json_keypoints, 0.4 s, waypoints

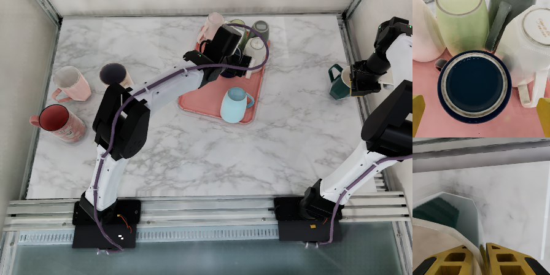R 354 -471 96, 1 -11 -99, -100 7 -1, 7. L 481 -82 115, 67 -34 -66, -45 -89 0, 92. Camera -34 7 810, 32 -1 -95, -2 -100 0
{"right": {"points": [353.5, -458.2, 215.5, 367.9, -471.9, 96.4, 340.7, -470.0, 96.0]}, "left": {"points": [400.3, -41.3, 194.2, 455.1, -132.1, 114.7, 506.1, -31.9, 115.0]}}

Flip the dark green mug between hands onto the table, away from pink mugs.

{"right": {"points": [351.4, -457.4, 215.4, 358.9, -468.8, 95.8, 338.9, -467.4, 96.1]}, "left": {"points": [401.0, -41.0, 196.6, 456.7, -132.1, 118.1, 507.3, -31.5, 118.0]}}
